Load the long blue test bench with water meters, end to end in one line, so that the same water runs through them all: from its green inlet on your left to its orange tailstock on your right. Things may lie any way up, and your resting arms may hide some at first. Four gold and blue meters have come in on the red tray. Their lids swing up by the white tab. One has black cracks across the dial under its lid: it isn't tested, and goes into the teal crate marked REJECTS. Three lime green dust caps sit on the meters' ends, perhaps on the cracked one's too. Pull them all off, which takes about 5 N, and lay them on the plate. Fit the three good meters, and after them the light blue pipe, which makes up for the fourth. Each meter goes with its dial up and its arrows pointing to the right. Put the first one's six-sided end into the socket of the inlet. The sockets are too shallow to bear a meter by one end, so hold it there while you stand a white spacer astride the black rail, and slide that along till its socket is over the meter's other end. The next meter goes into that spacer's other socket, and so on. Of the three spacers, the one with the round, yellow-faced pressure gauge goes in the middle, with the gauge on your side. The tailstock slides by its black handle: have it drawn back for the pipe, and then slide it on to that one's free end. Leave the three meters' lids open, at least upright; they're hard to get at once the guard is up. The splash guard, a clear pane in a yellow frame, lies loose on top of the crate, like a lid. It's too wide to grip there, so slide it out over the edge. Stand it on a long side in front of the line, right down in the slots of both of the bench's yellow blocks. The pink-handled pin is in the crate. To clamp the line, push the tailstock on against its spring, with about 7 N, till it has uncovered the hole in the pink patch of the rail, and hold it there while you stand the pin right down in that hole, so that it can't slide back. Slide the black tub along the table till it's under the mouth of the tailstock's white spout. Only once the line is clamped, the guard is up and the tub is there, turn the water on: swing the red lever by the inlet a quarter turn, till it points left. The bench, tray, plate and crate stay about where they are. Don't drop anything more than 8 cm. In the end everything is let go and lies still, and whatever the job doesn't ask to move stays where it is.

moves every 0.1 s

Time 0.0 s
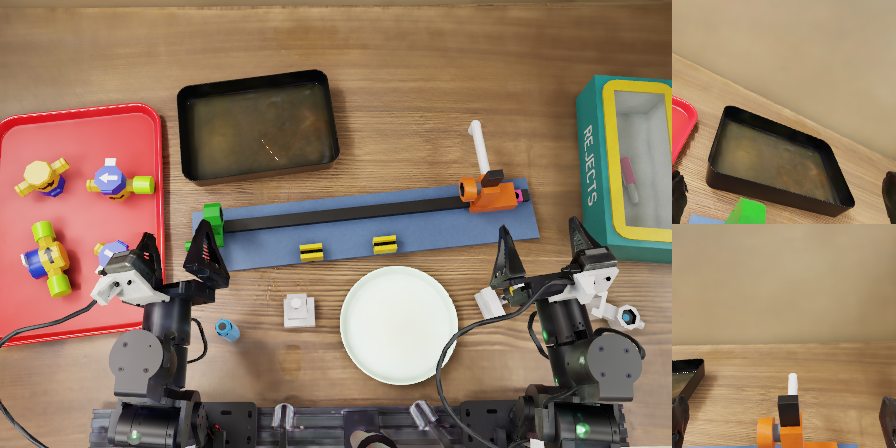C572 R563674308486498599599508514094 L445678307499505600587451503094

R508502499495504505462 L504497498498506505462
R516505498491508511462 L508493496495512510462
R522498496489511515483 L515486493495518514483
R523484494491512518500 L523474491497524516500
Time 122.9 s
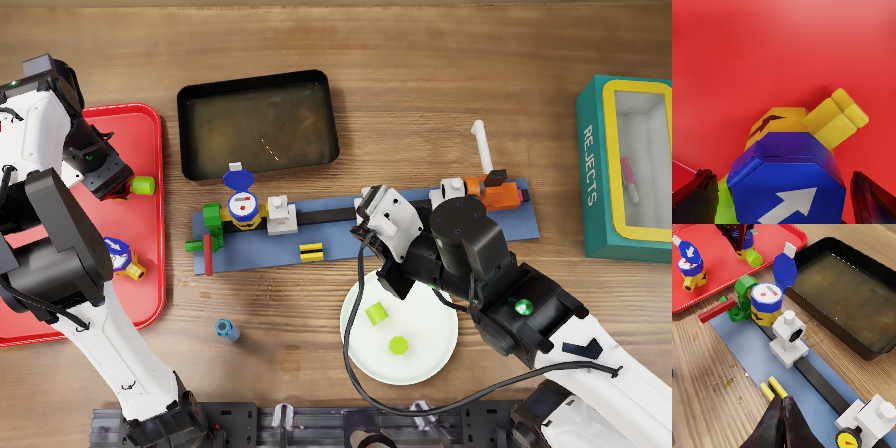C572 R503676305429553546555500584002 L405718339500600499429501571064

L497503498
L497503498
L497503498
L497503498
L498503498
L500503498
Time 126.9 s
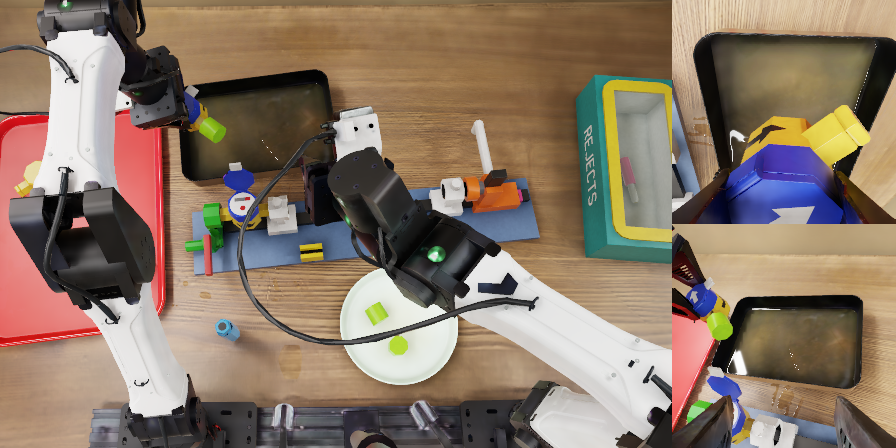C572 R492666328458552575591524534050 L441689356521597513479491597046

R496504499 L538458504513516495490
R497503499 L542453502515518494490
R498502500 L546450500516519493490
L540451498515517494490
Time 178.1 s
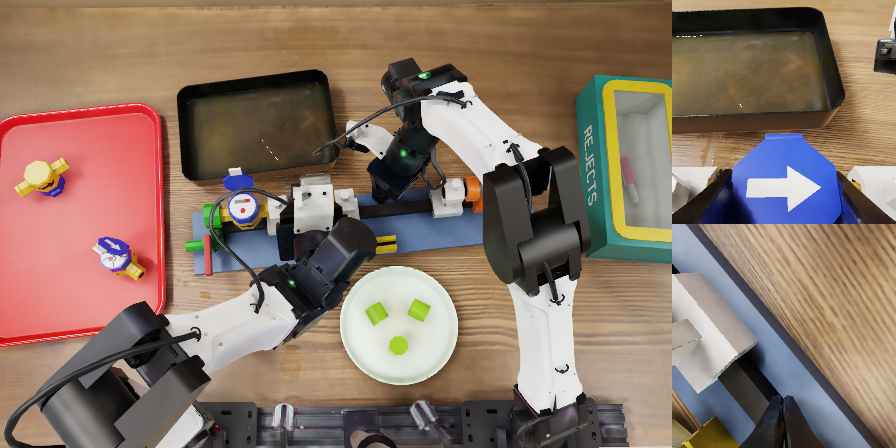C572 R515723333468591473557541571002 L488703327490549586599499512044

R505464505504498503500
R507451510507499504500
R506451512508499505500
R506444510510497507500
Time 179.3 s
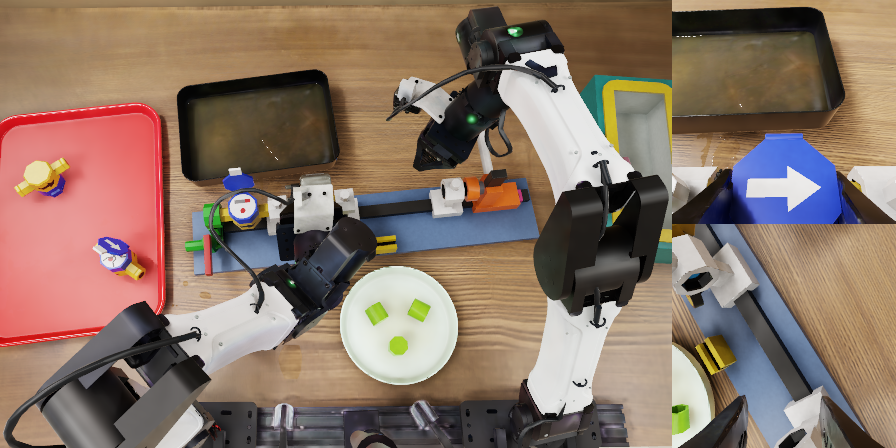C572 R531697339459590487542531585036 L488703327490549586599499512044

R520470485512485512500
R523470484512485512500 L500500500500500500516
R526470481512484513500 L500500500500500500516
R519472481511485512500 L501499500500500499510
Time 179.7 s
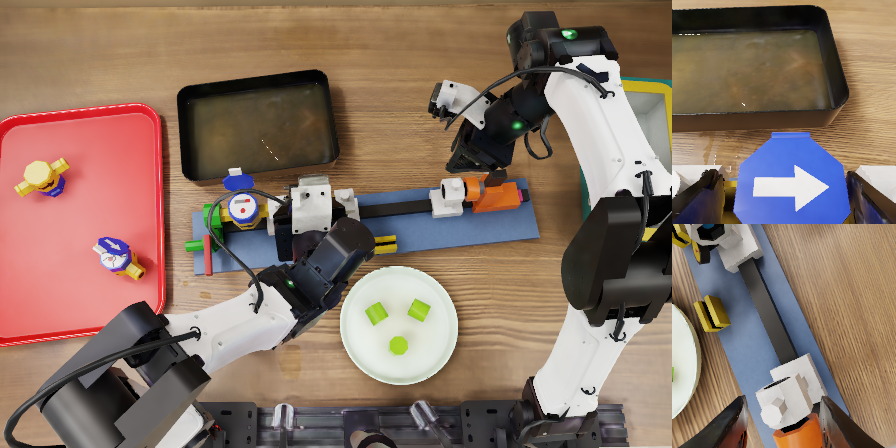C572 R542693337454588491530526592036 L487704327490550586599499512058

R524473485514485513500 L503498500
R526473486517483514500 L503497501
R516476486514486512500 L503497501
R518477488517486512500 L503497501
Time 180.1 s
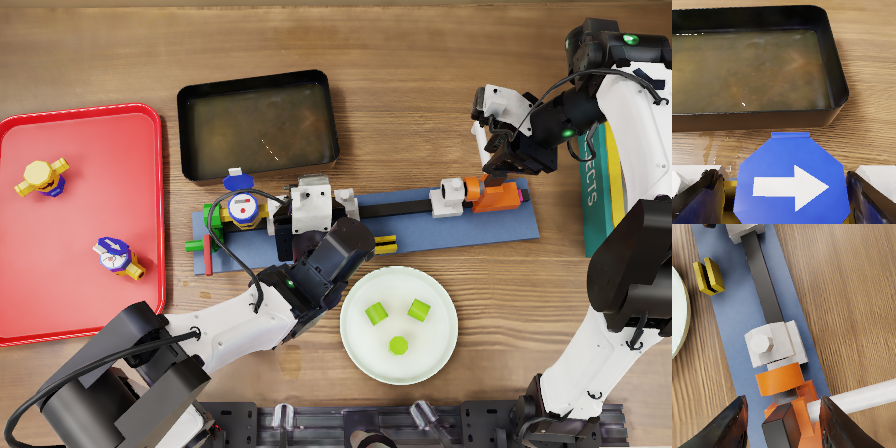C572 R553691336448585495518516597036 L487704327490550586599499512058

R520478487520484512500 L503497501
R524488489517482513500 L503497501
R526498492514482513500 L503497501
R514500494509484512500 L503497501
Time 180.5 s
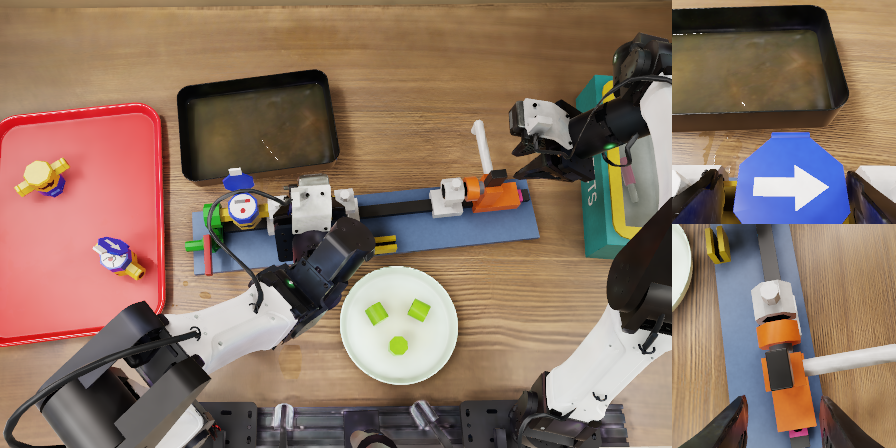C572 R564692334441581498504506600036 L487704327490550586599499512058

R502499498507488509500 L504487502503501497500
R495491500507493507500 L504477503506501495500
R492484500506496505500 L504478502505501495500
R492484499504498505500 L504481502505501496500
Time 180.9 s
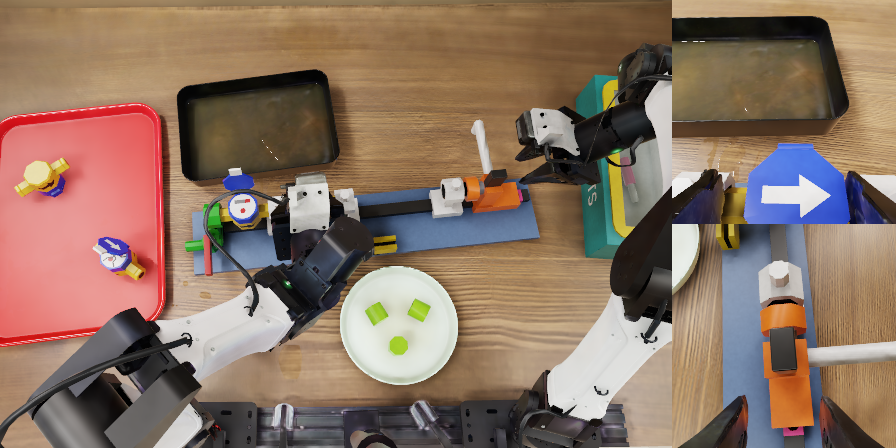C572 R566694334439579496497503600036 L486701327489548587599498514059

R493485499503499504500 L508489490502502497500
R493485499503499504500 L511492477500503499500
R494487500503500503500 L511493468499503499500
R496489500502500502500 L510494466500502499500
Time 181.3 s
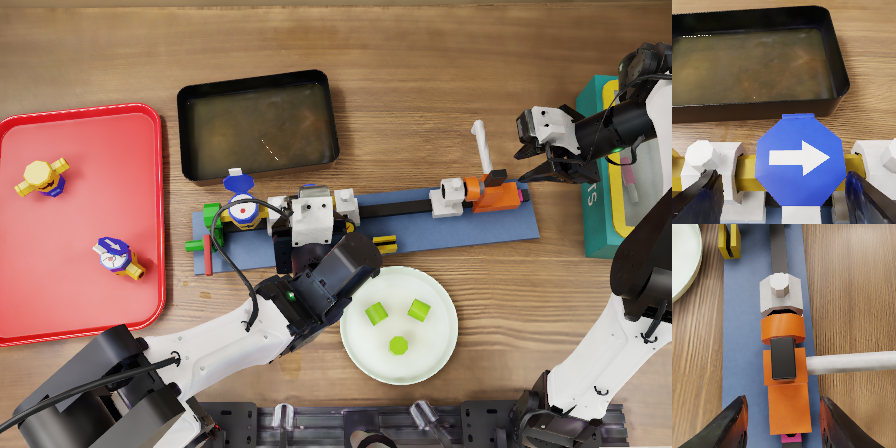C572 R565693334437577496496502600036 L486701321488549586599502513059

R497491499 L515487469502501495500
R498493500 L520480473504501492500
R499495499 L520479484505500490500
R499496499 L519478496505500488500
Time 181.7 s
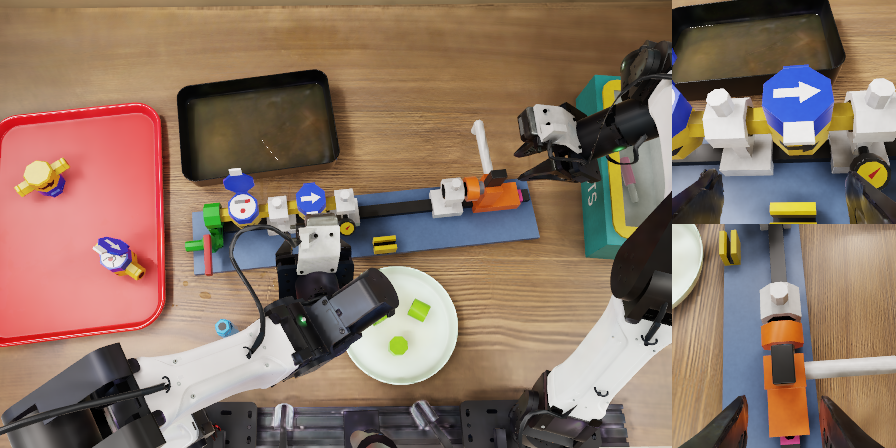C572 R564691334436577497497501600036 L488700311486549586599506513059

L517482501504500489500
L513493502501502492460
L510502502500503495460
L509507501499503496471
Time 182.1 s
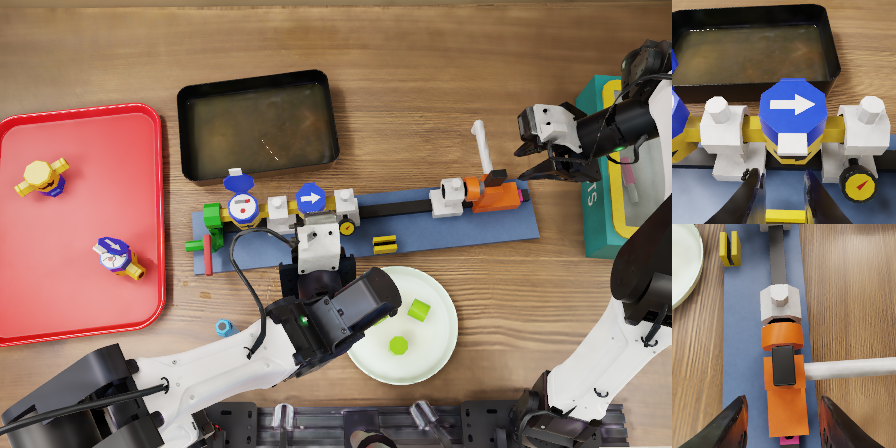C572 R564691334436577497496500600036 L489698312487548587599501515016

L506514499497504499489
L503517498496504500500
L502516498496504500500
L504515498496504500500
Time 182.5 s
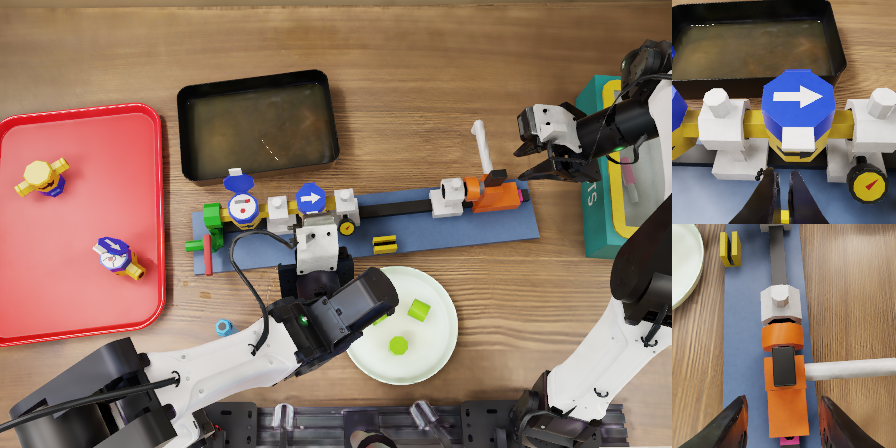C572 R564691334436577497496500600036 L487701312485548587599502516006

L505514498495504500500
L507513500497505498500
L508512502498505496500
L507511501498505497500
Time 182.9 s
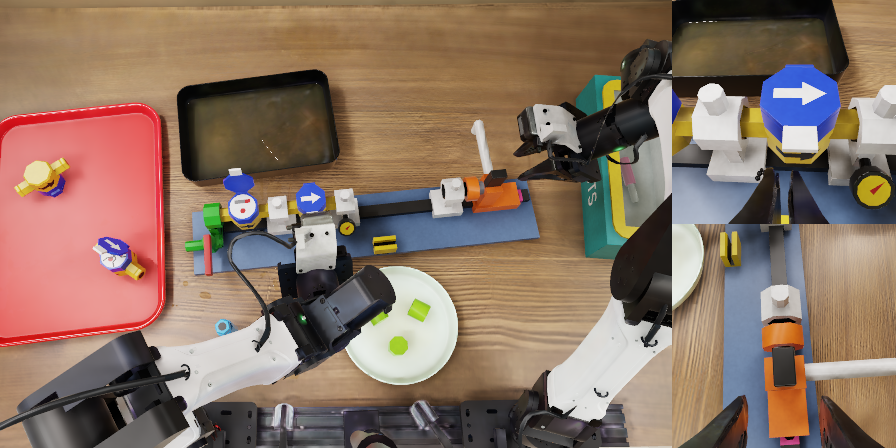C572 R564691334436577497496500600036 L487703314486547587599501516006

L507510498497505498500
L508508497496505499500
L508507497496505498500
L509506498497505498500
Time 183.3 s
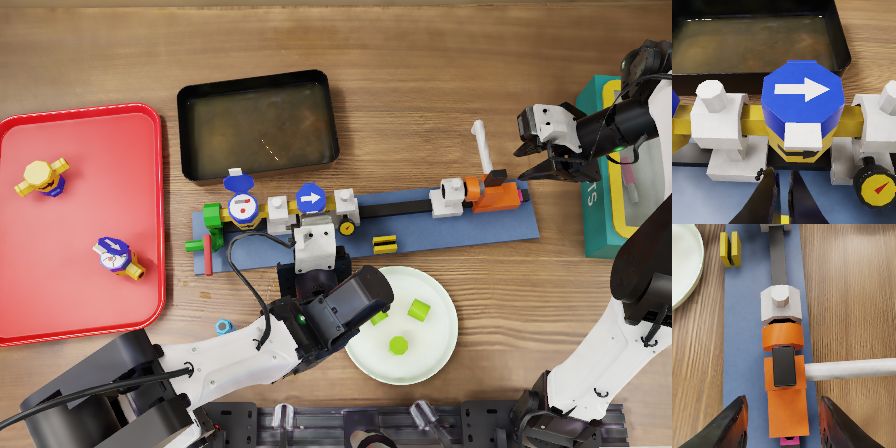C572 R564691334436577497496500600036 L487704314486548587599501516006

L508506498497505498500
L507505498497504499500
L504504498498503500500
L503502499
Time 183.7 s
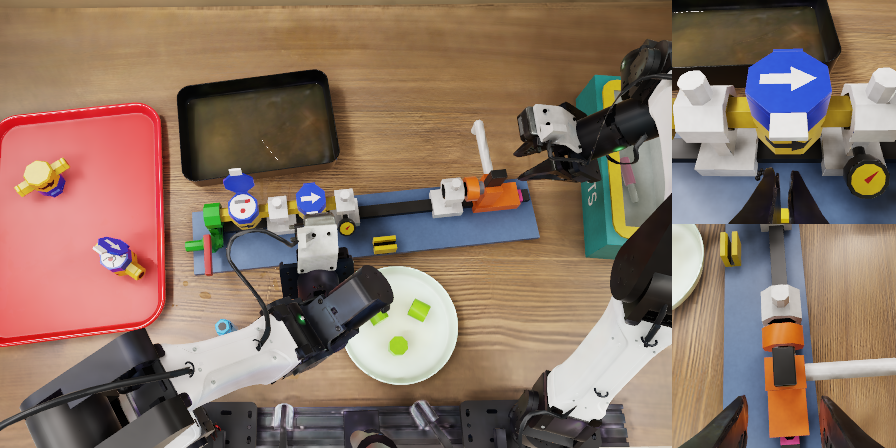C572 R564691334436577497496501600036 L489705313489550586599500512006

hold
hold
hold
hold
R494509498 L500500505
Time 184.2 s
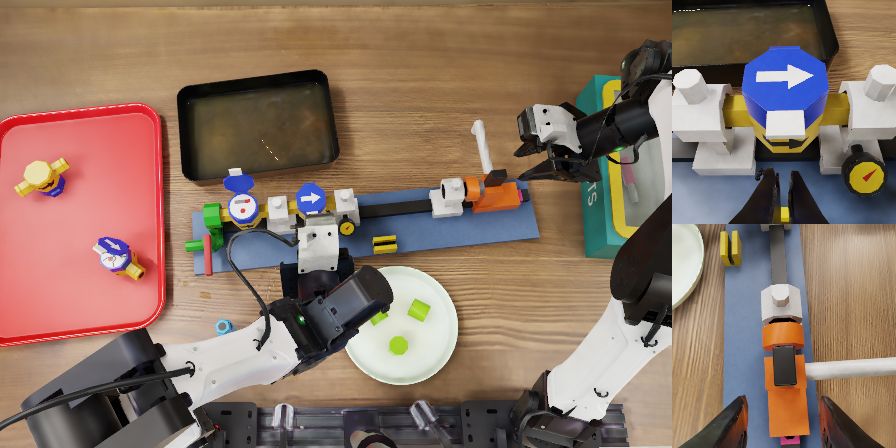C572 R564691334436577497496500600036 L489706313490550586599500512006

R490515497 L499500509
R486519493499499500500 L498501511
R487517492 L497501511499501501500
R489514493 L499500510
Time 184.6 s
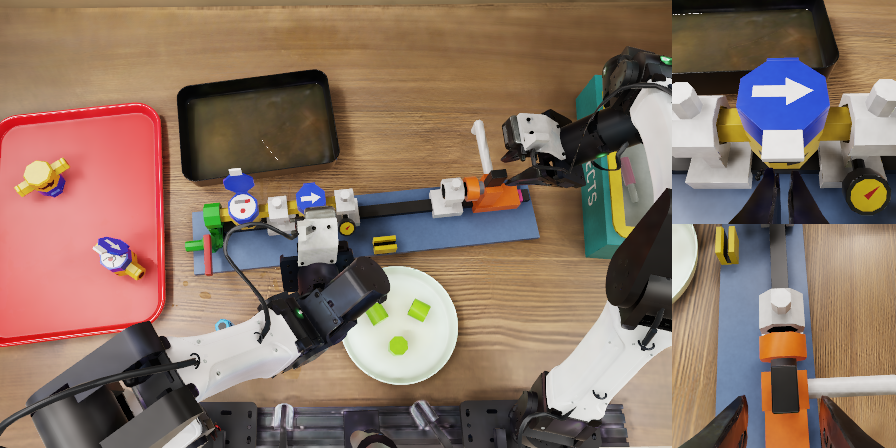C572 R560695333437578497495499600036 L489706316490550586599499511006

R493511494 L499500507
R495510496 L500500504
R496510498 L500499503
R496511500 L500498503
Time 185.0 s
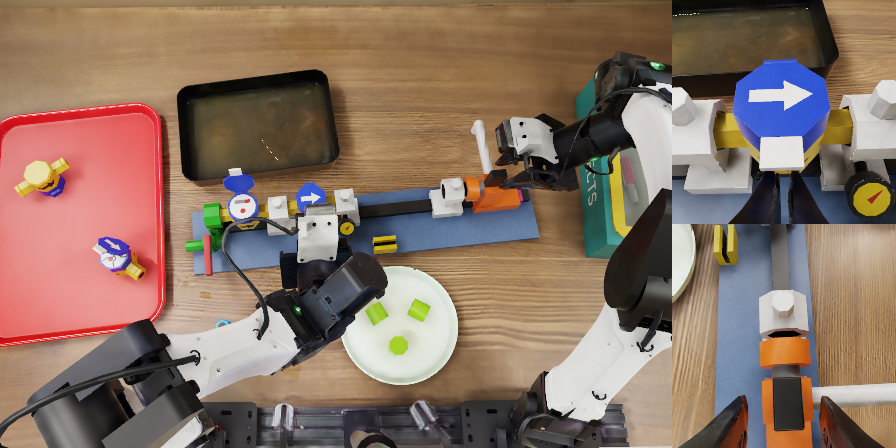C572 R559697333437578497495499600036 L489706317491551586599501510006

R496512500 L500498503
R496514499 L499498503
R496513498497501502500 L500498503
R497512497497501502500 L501498502
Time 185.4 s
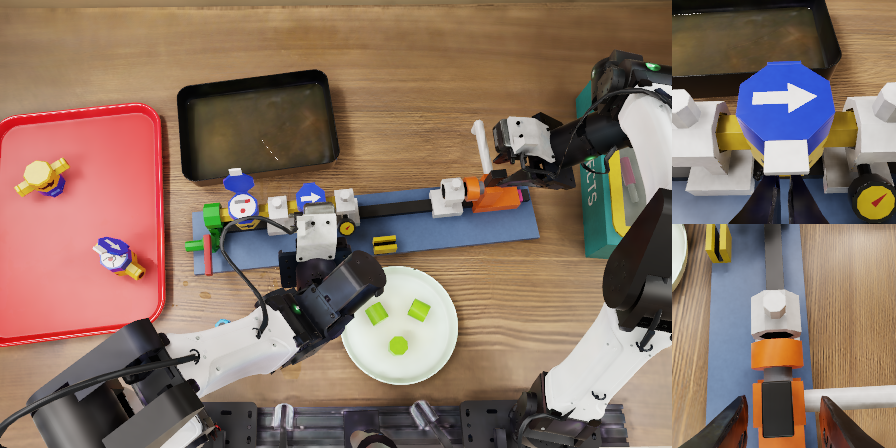C572 R558698334438578498495498600036 L488706317491551586599501511006

R497511496497501502500 L501498502
R497510496497501502500 L502498502
R497510496497500502500 L502498501
R497509496497500502500 L502498501
